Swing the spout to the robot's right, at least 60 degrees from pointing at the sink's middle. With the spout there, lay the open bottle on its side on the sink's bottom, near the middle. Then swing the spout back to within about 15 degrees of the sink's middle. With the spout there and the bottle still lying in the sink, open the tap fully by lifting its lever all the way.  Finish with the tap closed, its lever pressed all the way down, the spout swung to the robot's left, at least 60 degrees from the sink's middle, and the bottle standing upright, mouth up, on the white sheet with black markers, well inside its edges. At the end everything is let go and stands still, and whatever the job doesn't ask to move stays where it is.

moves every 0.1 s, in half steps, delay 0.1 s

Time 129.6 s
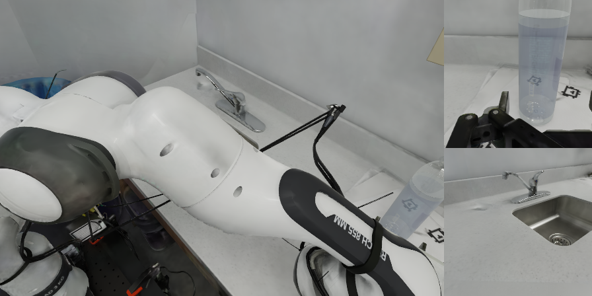C543 R594635330565522573574500433088e458554314

hold
hold
hold
hold
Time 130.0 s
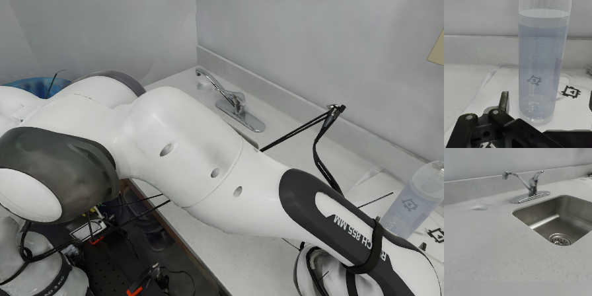C543 R594635330565522573574500433088e458554314

hold
hold
hold
hold
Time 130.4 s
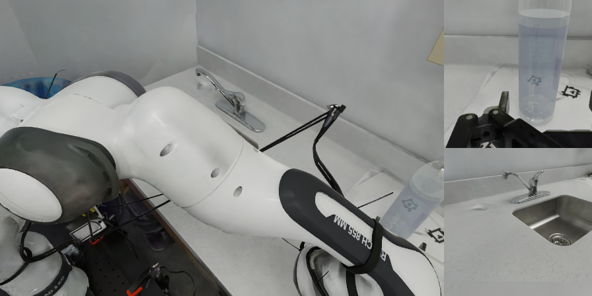C543 R594635330565522573574500433088e458554314

hold
hold
hold
hold
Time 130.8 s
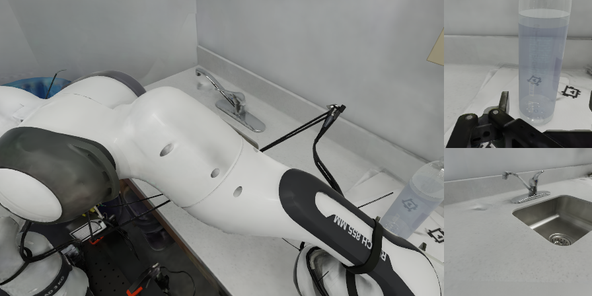C543 R594635330565522573574500433088e458554314

done
